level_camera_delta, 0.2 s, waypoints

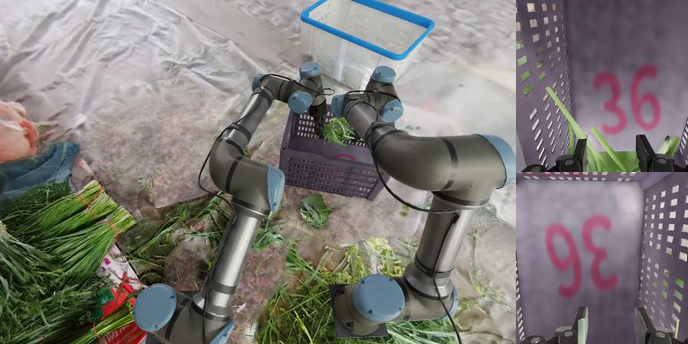R 399 935 811, -5 100 -4, -22 -5 -97, 45. L 268 948 844, 27 96 -12, 21 6 98, 45. Camera 1237, -1 83 56, 100 1 0

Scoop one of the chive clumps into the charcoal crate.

R502511500500500500499 L503511500500500500499
